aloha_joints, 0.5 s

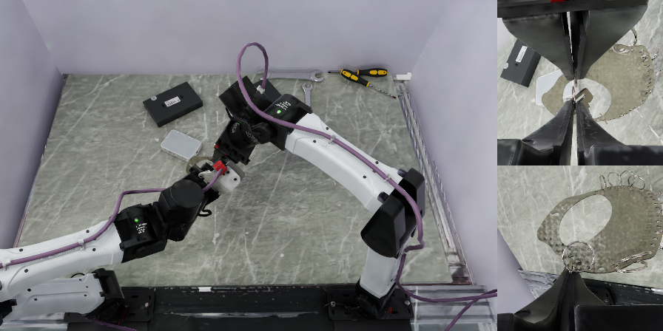R joints 47 104 104 -57 -2 73, 278 54 231, 35 42 -84, -33 -78 -53, 1. L joints -62 60 40 0 -38 20, 246 79 222, 89 -37 -27, -45 -72 -53, 3. Camera -177 10 952, 51 -3 -86, -1 -100 3
[-1.084, 1.044, 0.690, -0.008, -0.668, 0.350, 0.03, 0.824, 1.807, 1.814, -0.996, -0.031, 1.279, 0.01]

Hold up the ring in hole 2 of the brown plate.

[-1.088, 1.044, 0.689, -0.012, -0.660, 0.349, 0.00, 0.815, 1.812, 1.820, -1.003, -0.035, 1.301, 0.00]
